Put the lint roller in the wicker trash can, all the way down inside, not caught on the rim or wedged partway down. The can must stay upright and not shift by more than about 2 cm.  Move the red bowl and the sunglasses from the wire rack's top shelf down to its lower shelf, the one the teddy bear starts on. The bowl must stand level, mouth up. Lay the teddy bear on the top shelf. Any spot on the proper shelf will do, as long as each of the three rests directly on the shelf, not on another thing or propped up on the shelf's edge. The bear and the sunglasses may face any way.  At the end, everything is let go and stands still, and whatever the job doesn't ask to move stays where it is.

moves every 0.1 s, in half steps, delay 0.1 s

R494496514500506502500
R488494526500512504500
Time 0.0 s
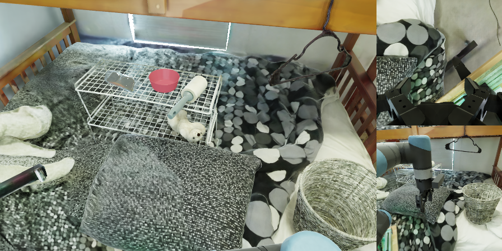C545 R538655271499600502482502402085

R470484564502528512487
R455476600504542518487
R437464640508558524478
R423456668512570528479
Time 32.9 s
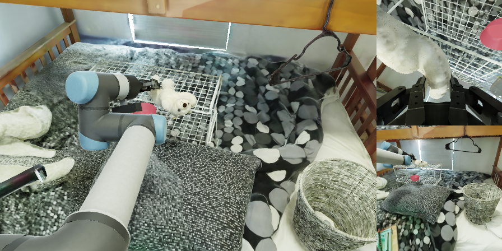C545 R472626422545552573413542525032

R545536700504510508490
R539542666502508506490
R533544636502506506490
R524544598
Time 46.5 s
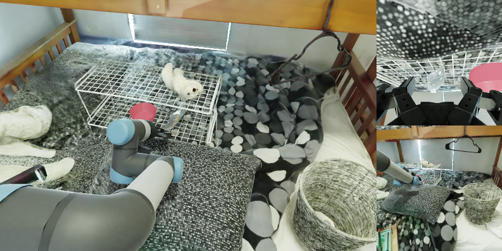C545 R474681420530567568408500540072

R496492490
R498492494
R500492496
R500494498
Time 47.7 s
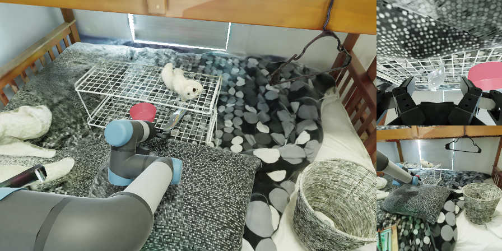C545 R473680418530567568408500540072

hold
hold
hold
hold
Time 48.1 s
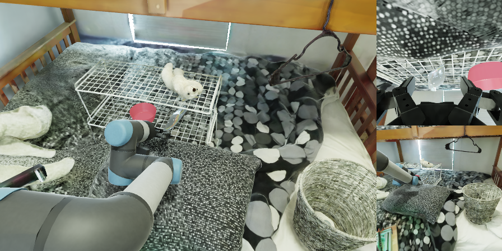C545 R473679418530567568408500540072

hold
hold
hold
hold
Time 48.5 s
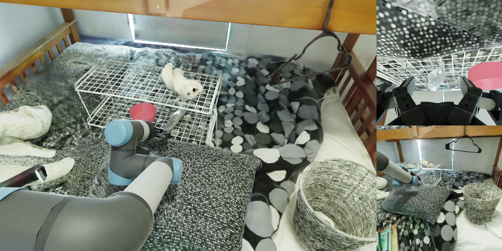C545 R473679418530567568408500540072

done
